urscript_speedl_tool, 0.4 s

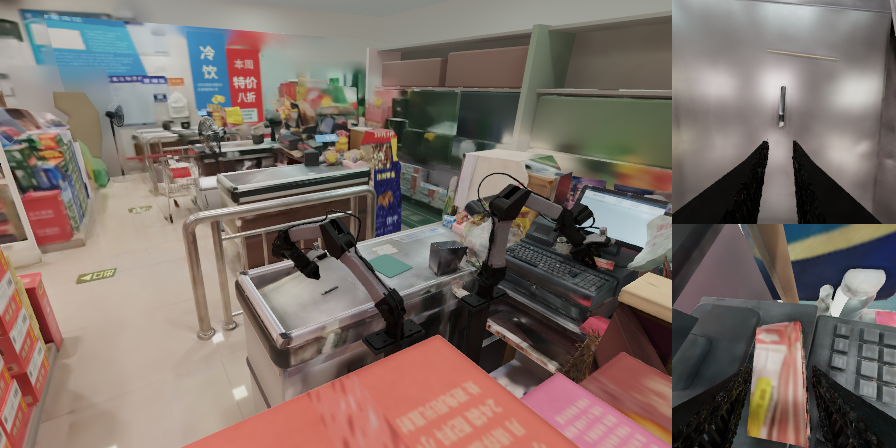R 1008 642 1211, 64 69 -34, -67 27 -69, 65. L -84 761 1299, 50 81 30, 54 -2 -84, 27. Camera 836, 0 37 93, 100 0 0

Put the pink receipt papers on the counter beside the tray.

speedl(in_tool([-0.001, 0.001, 0.000, 0.00, 0.00, 0.00]), a=5) # right
rq_move(77) # right
speedl(in_tool([0.000, 0.000, 0.000, 0.00, 0.00, 0.00]), a=5) # left
rq_move(178) # left
